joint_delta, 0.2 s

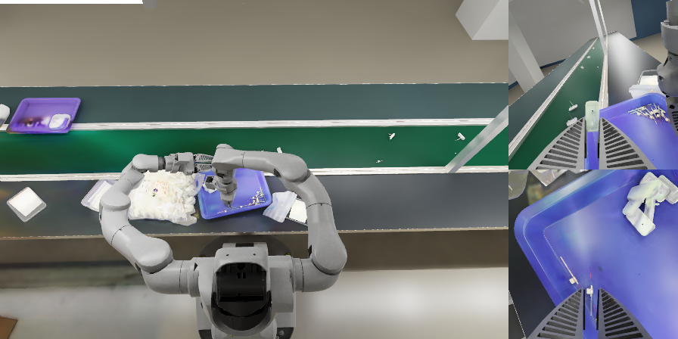R joints 20 0 -103 -74 90 -78 4, 435 69 37, 1 -1 -100, 96 -26 1, 17. L joints -3 53 114 -55 -72 -47 -59, 587 123 160, 21 -92 -32, -95 -12 -30, 17. Camera -183 -16 1326, 53 -2 -85, -2 -100 1

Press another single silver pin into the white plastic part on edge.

R499500501499502501498502 L500500500500500500500483
